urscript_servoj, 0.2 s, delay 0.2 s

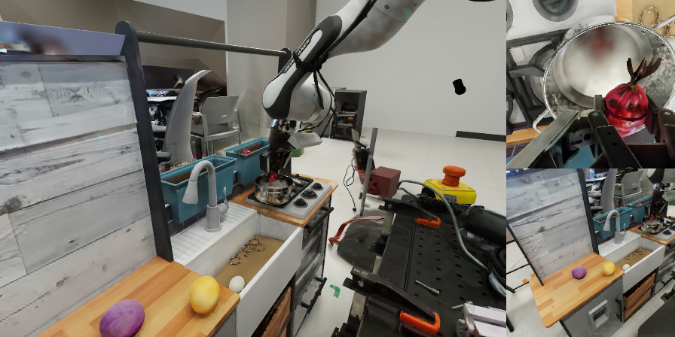R joints -21 66 2 -74 12 150 -25, 727 -240 216, 22 7 -97, 10 99 9, 40. Camera 299 455 542, 55 -76 -34, -81 -58 0
servoj([-0.3730, 1.1435, 0.0373, -1.2942, 0.2138, 2.6223, -0.4367])
rq_move(140)

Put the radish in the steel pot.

servoj([-0.4034, 1.2470, 0.0777, -1.1892, 0.2365, 2.6406, -0.4526])
rq_move(254)
